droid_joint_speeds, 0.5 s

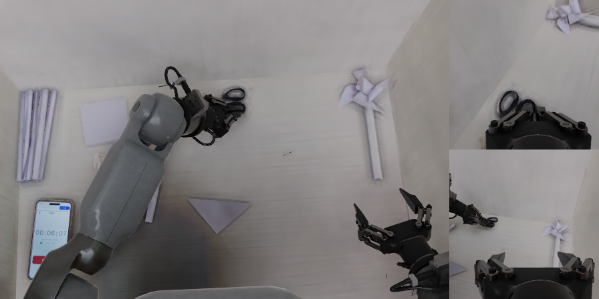R joints 43 -61 -106 138 41 -20 -17, 290 -331 210, 77 22 -60, 27 -96 -1, 89. L joints 37 -86 1 -70 22 36 47, 532 -98 10, 30 -59 -75, -89 -46 0, 6. Camera 102 -43 1325, 25 -1 -97, -4 -100 0

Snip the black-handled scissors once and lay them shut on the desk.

[0.00, 0.00, 0.00, 0.00, 0.00, 0.00, 0.00, 0.00, -0.01, 0.02, 0.01, -0.07, 0.00, 0.06, 0.03, 1.00]
